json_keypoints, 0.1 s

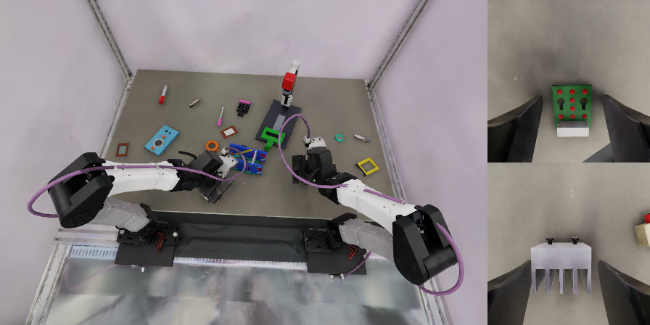R 239 -220 39, 70 10 -71, 14 -99 0, 71. L 169 110 18, 36 -34 -87, -70 -72 -1, 69. Camera -192 -1 869, 49 1 -87, 4 -100 2
{"right": {"points": [155.1, -231.4, 124.4, 232.7, -174.5, 39.5, 245.0, -264.7, 39.1]}, "left": {"points": [125.9, 150.2, 122.2, 137.9, 77.9, 17.3, 199.6, 141.7, 18.0]}}

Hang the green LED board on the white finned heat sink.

{"right": {"points": [154.9, -231.6, 124.1, 232.5, -174.6, 39.1, 244.9, -265.1, 38.8]}, "left": {"points": [125.8, 150.3, 122.2, 137.7, 77.9, 17.3, 199.6, 141.8, 18.0]}}
